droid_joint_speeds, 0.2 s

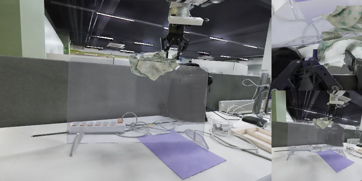R joints -38 0 30 -110 -4 124 15, 610 -100 435, 21 -10 -97, 38 93 -1, 53. Camera 43 345 341, 91 -41 -12, -40 -91 6

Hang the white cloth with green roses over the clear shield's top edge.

[0.07, 0.40, 0.03, 0.53, -0.16, -0.56, 0.08, 0.85]
